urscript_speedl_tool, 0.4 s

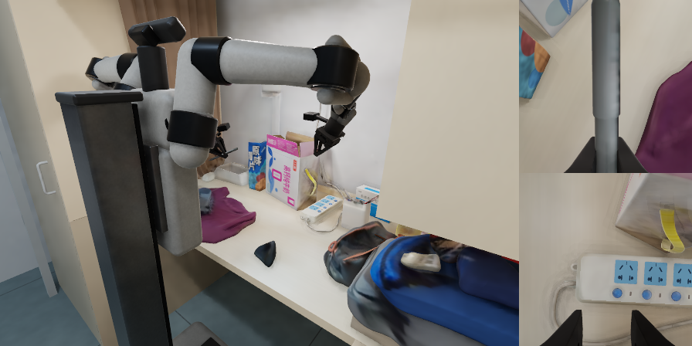R 205 255 909, -34 88 34, 64 -5 77, 23. L -148 327 1114, 66 75 -6, -24 13 -96, 8. Camera 526, 0 34 94, 100 0 0

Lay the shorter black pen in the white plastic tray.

speedl(in_tool([-0.203, 0.096, 0.049, -0.37, -0.81, 0.39]), a=5) # right
rq_move(188) # right
speedl(in_tool([-0.140, -0.135, -0.071, 0.15, -0.84, -0.07]), a=5) # left
rq_move(255) # left
